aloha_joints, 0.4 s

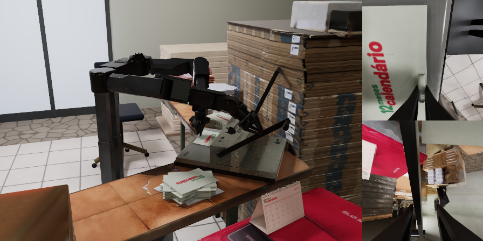R joints -92 15 113 -32 69 15 -30, 784 -230 243, 77 -2 -64, -1 100 -3, 34. L joints 87 -18 -113 86 79 -22 -65, 431 44 79, 0 1 -100, -100 3 0, 8. Camera 942 -1669 807, -32 88 -34, 94 34 0
[1.526, -0.321, -1.971, 1.496, 1.386, -0.380, -1.134, 0.08, -1.610, 0.260, 1.981, -0.562, 1.198, 0.257, -0.520, 0.34]

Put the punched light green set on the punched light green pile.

[1.655, -0.335, -1.922, 1.503, 1.514, -0.435, -1.221, 0.00, -1.720, 0.443, 1.978, -0.972, 1.169, 0.475, -0.474, 0.35]
